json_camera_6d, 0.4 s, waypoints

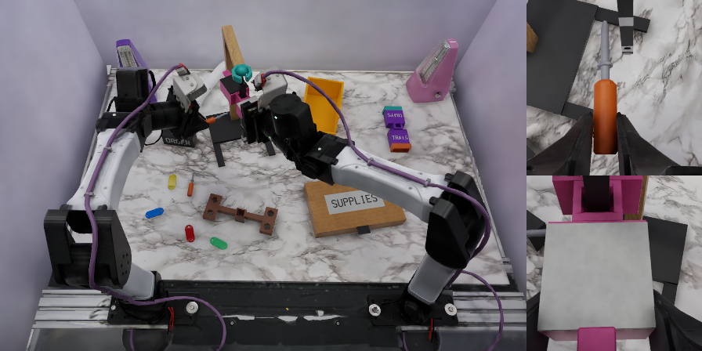R -21 -138 876, -49 -58 65, 86 -42 27, 50. L -140 -127 893, 75 -21 63, 54 75 -38, 12. Camera 936, 1 -50 -87
{"right": {"position": [-0.021, -0.138, 0.876], "rotation": [-0.116, -0.693, -0.711, 0.865, -0.423, 0.271], "gripper": 0.050}, "left": {"position": [-0.140, -0.127, 0.893], "rotation": [0.395, -0.624, -0.674, 0.535, 0.753, -0.383], "gripper": 0.012}}

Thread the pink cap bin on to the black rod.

{"right": {"position": [-0.021, -0.138, 0.876], "rotation": [-0.117, -0.692, -0.712, 0.864, -0.424, 0.270], "gripper": 0.038}, "left": {"position": [-0.125, -0.129, 0.893], "rotation": [0.382, -0.635, -0.671, 0.511, 0.750, -0.419], "gripper": 0.000}}
